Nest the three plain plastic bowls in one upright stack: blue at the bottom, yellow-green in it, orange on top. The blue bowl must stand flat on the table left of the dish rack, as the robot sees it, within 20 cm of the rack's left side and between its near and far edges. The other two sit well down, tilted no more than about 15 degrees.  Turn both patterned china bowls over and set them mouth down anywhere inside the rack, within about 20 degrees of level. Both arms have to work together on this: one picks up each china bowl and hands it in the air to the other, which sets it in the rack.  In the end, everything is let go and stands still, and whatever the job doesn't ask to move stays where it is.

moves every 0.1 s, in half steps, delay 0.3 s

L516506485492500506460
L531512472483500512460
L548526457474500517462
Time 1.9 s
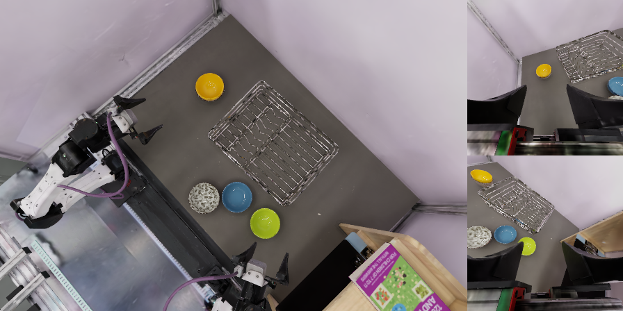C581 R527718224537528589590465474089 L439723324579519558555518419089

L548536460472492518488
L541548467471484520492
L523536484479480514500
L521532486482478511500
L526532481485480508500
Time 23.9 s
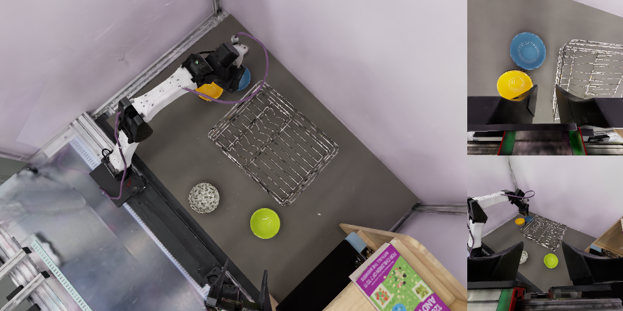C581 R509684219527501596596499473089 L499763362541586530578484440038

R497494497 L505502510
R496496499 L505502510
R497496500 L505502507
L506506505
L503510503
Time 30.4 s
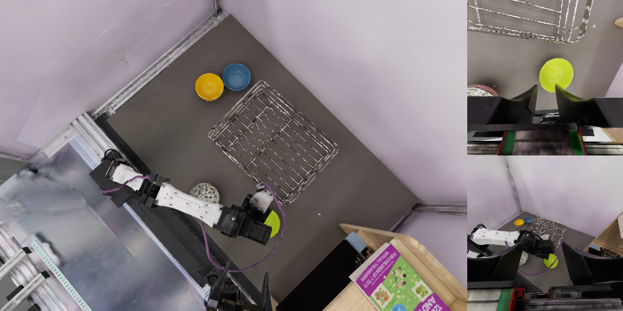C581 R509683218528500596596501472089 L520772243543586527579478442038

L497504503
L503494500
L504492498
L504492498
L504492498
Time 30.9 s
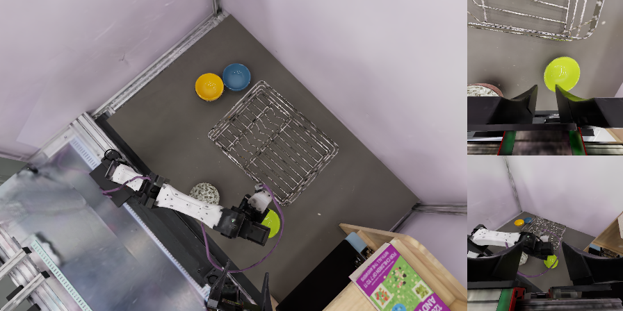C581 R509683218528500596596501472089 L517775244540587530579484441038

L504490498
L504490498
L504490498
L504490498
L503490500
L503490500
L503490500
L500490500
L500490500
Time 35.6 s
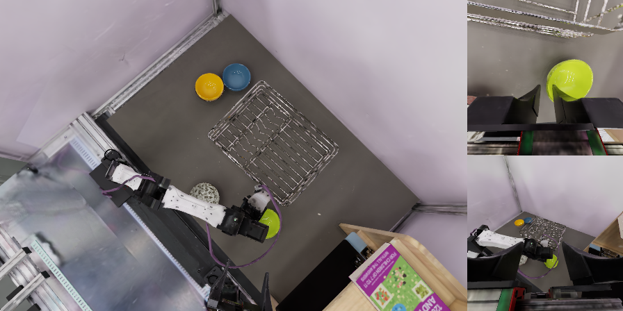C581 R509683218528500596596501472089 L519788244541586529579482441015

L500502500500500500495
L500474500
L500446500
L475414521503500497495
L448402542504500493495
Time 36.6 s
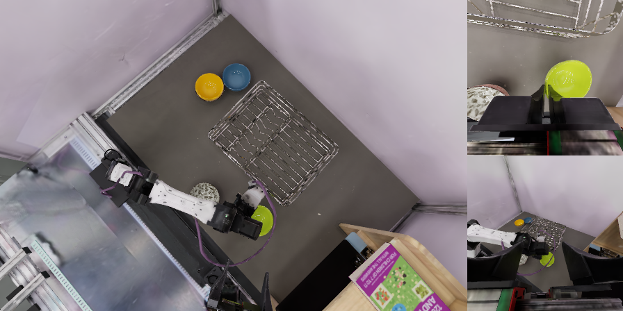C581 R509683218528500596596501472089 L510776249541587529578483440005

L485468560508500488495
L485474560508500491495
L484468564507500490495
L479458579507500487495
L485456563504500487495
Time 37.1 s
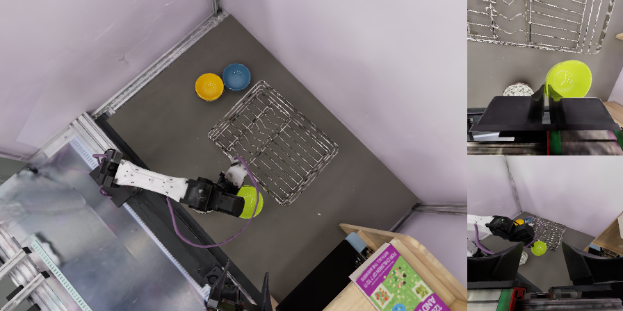C581 R509683218528500596596501472089 L501761265546583530578478441005

L488456563502502486495
L490464561501504487495
L484474573503504491495
L488478560503504491495
L492474561502504489495
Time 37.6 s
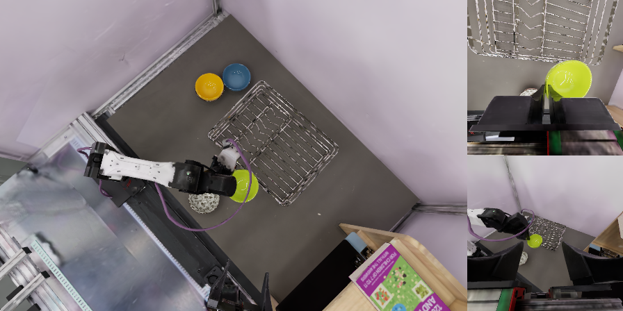C581 R509683218528500596596501472089 L497754278549581534578477442005

L494476560501506490495
L490476573501506490495
L495478561501504490495
L498480561501506490495
L499482559503508491495
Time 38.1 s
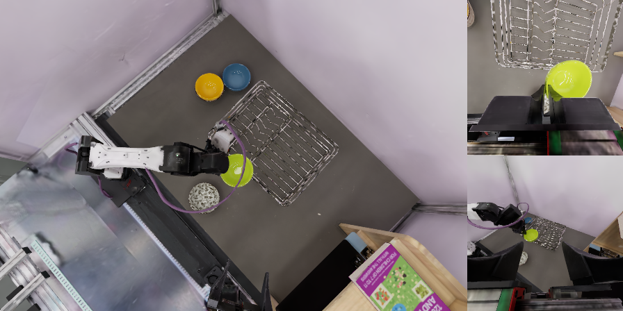C581 R509683218528500596596501472089 L493751290549580534578477441005

L499484572503508491495
L500486562503506491495
L501484564502506489495
L505484562502508489495
L504484575502508489495
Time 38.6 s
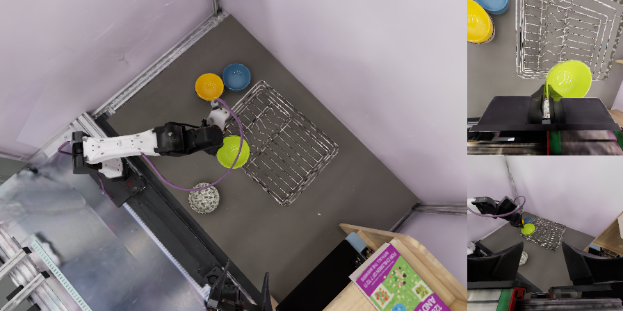C581 R509683218528500596596501472089 L489748307549580535578477442005

L505486562502506489495
L511484565504508490495
L517486564504510490495
L519486580505508488495
L522490570504506490495
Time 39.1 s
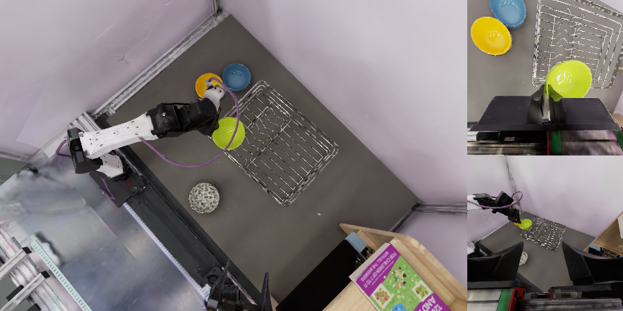C581 R509683218528500596596501472089 L486748322549580536579477443005

L525498573504506490495
L528500573503510491495
L527500585504508490495
L527496574504506490495
L527500574505508491495
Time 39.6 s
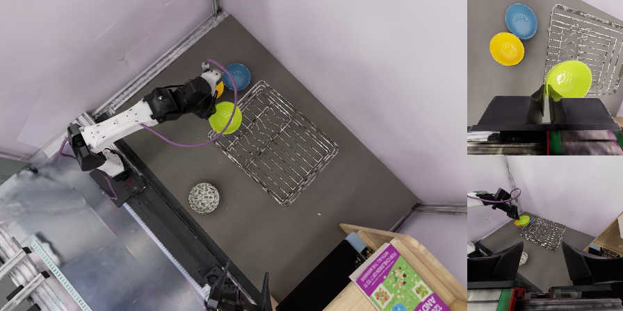C581 R509683218528500596596501472089 L484747334549579537579477443005

L531502572504510493495
L532506587504508493495
L525510573504506493495
L521518571503506494495
L525520570501508496495
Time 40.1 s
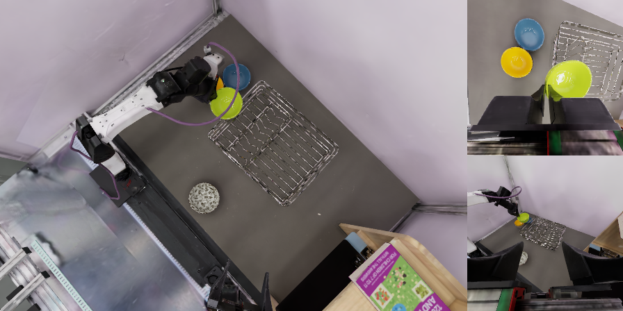C581 R509683218528500596596501472089 L485748349550579536578477442005

L533518585503508494495
L527516568503506494495
L521530563501506499495
L524534560500506500495
L531536575501508499495
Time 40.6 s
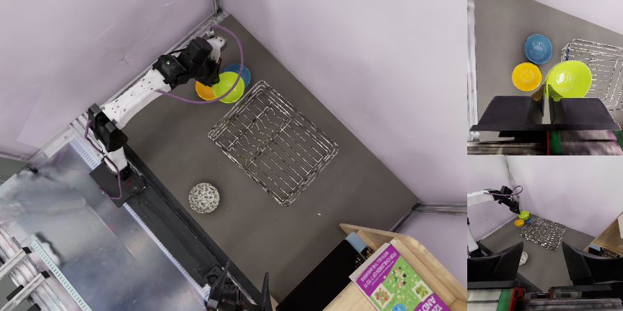C581 R509683218528500596596501472089 L487751365549579537578478442005

L525534561
L521548557497504503495
L523548549497504503495
L530544550497506500495
L526548546
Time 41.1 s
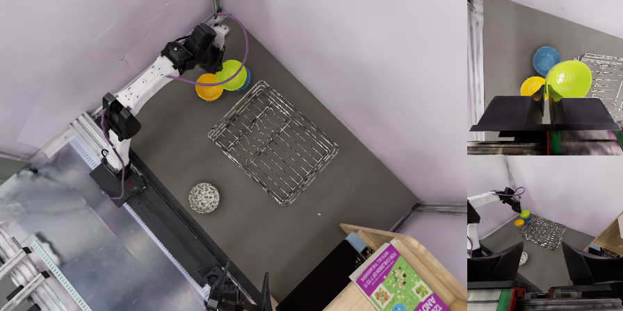C581 R509683218528500596596501472089 L489757377548579537578480441005

L514538529496504502495
L514532521
L516526515
L520524516499504499495
L520528516
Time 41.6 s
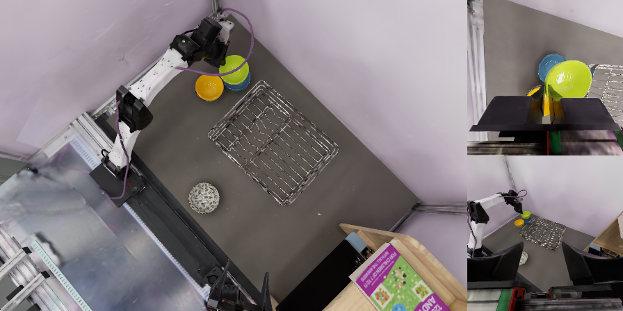C581 R509683218528500596596501472089 L491765386545582536579482441005

L517530513
L513532509
L512526511497502500495
L515524514
L515520514
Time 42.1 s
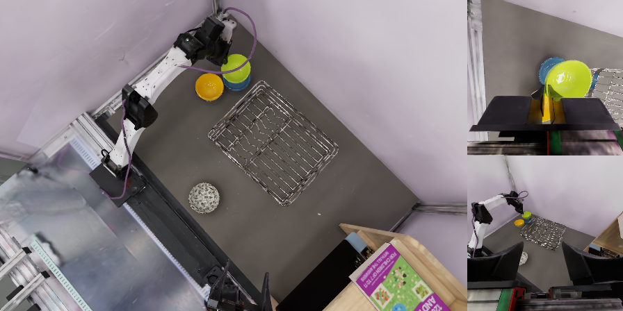C581 R509683218528500596596501472089 L493768389545582536579482441005

L509520508
L506514505
L506510505
L507508504
L507510504
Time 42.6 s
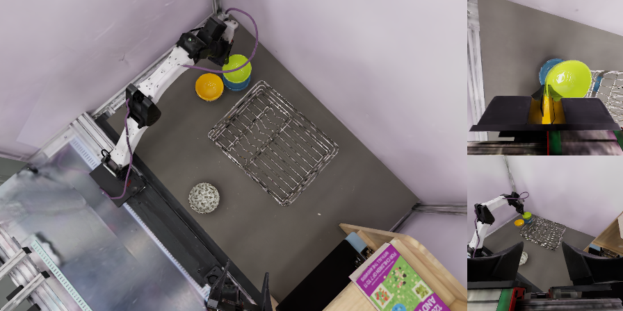C581 R509683218528500596596501472089 L494771390544583535579483441005

L507508504
L507504504
L507502504
L507498504
L504494504
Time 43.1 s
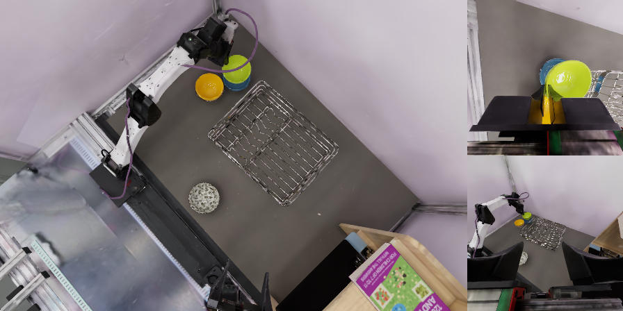C581 R509683218528500596596501472089 L494772390544583534579482441005

L503494503
L501496501
hold
hold
hold
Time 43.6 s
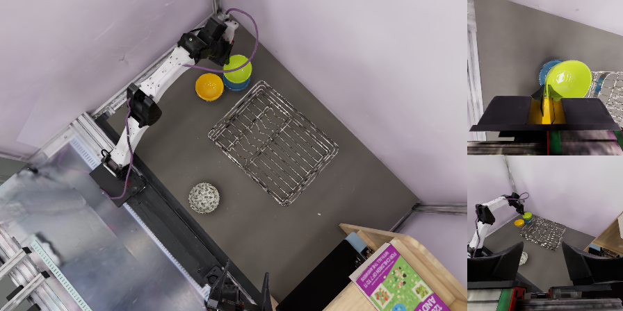C581 R509683218528500596596501472089 L495772391545582534578482441005

L498496493500506503495
L497494486500512503495
L496494477499516504495
L493496472497518506495
L492496468497518506495
L490496464496518507495
L489494465496514507495
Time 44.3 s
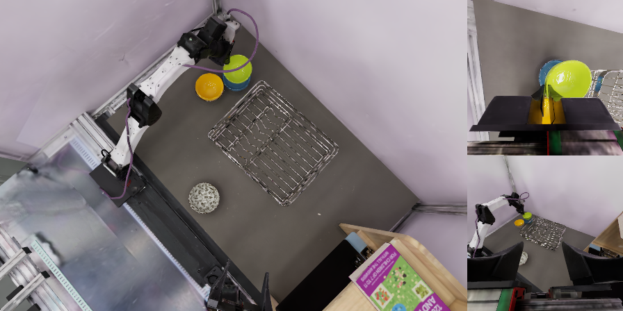C581 R509683218528500596596501472089 L495772391547582533576483437005

L490482466499514504495
L490480466499516504495
L492478468499512501495
L493468475500510500495
L493466478
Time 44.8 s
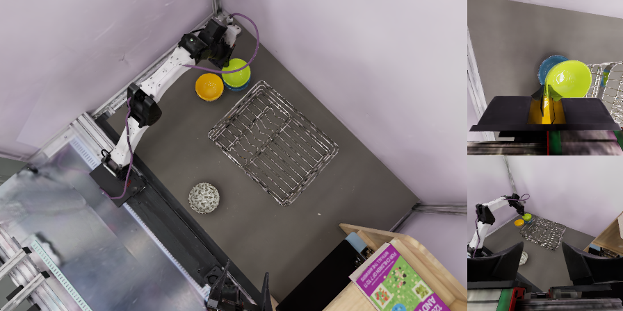C581 R509683218528500596596501472089 L495775389546584529571484431005

L497462483
L497462483
L497462483
L497464483
L497470486
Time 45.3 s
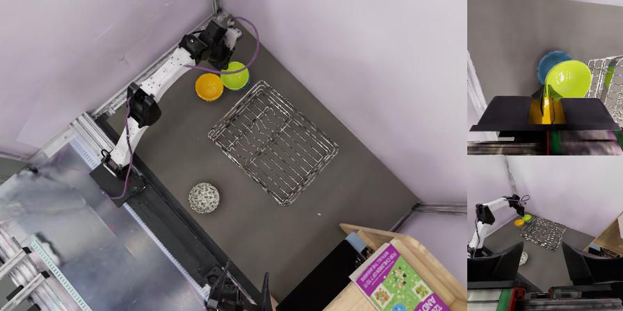C581 R509683218528500596596501472089 L494777387546585526568485429005

L498488487
L498508490
L500522494
L500522497
L501516501
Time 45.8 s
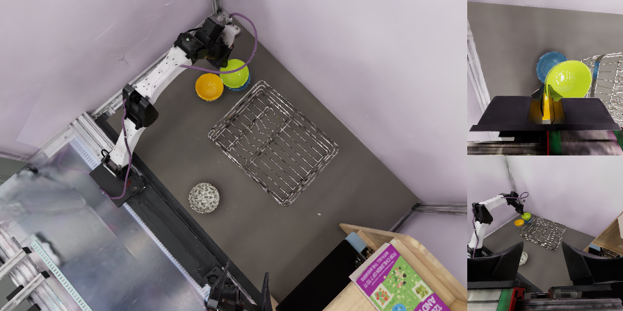C581 R509683218528500596596501472089 L494769386549583528567484428005

L500514503
L500514503
L500514503
L500514503
L502514504
L502512504
L502512504
L502510504
L502506504
hold
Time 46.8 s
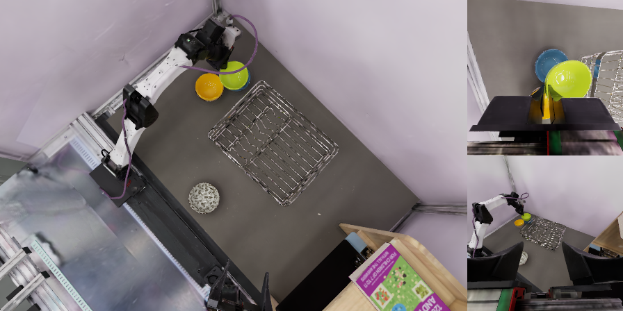C581 R509683218528500596596501472089 L493770385548584526567484428005

L502496504
L502494504
L503494503
L503502511501492499495
L505508521503484497495
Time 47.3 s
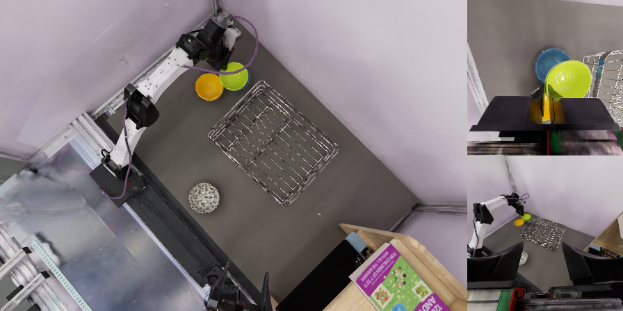C581 R509683218528500596596501472089 L493772385547585525567484428005

L505522532500472497495
L504534542499464499495
L503532535500468500495
L500530527499476501495
L498520517500484500495
L499516516500488500495
L499520513501490501495
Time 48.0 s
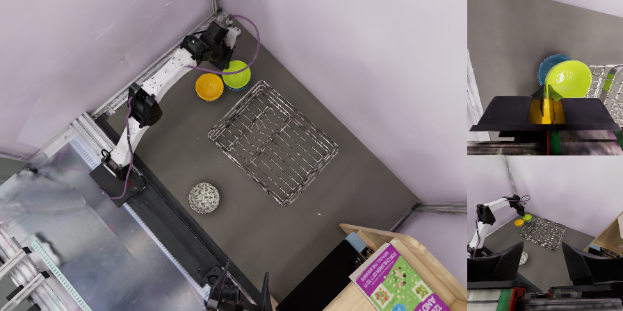C581 R509683218528500596596501472089 L495777388544585529574483435005

L497526509499492504495
L496526507500492503495
L495524506499494501495
L495520506500494500495
L495516506500494500495
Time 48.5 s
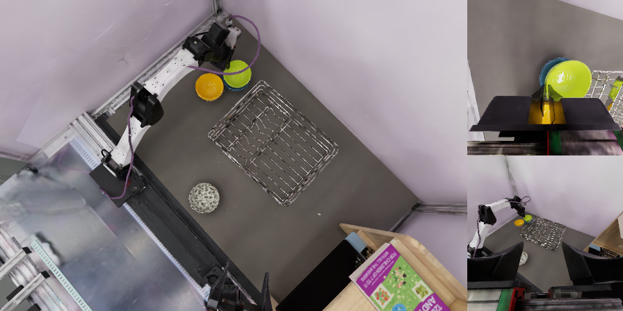C581 R509683218528500596596501472089 L495782390543585531577483439005

L497510506
L497502503
L497498503
L496500502
L493500502
